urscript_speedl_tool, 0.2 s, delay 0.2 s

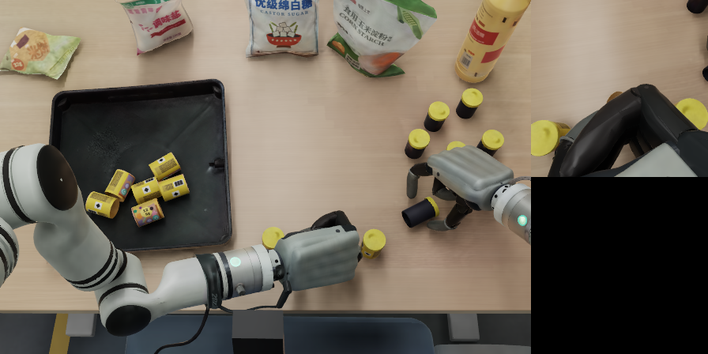R 207 842 306, -56 78 -27, -45 -1 90, 43, tips -21 91 125, -35 126 145, -32 75 86, -48 77 74, -62 75 62. L 60 829 263, 11 82 56, 98 0 -18, 27, tips 2 95 119, 20 121 143, 21 76 82, 37 80 72, 54 79 61. Camera 867, -3 92 39, 100 3 0

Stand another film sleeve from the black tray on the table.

speedl(in_tool([-0.001, 0.001, 0.002, 0.01, 0.03, 0.02]), a=5) # right
rq_move(213) # right
set_thumb([0.006, 0.014, -0.018]) # right
set_index([0.001, -0.019, -0.004]) # right
set_middle([0.000, 0.000, 0.000]) # right
set_ring([0.000, 0.000, 0.000]) # right
set_little([0.000, 0.000, 0.000]) # right
speedl(in_tool([-0.015, -0.001, -0.001, -0.02, 0.01, -0.02]), a=5) # left
rq_move(134) # left
set_thumb([0.003, -0.008, 0.012]) # left
set_index([0.000, 0.013, 0.002]) # left
set_middle([0.000, 0.000, 0.000]) # left
set_ring([0.000, 0.000, 0.000]) # left
set_little([0.000, 0.000, 0.000]) # left
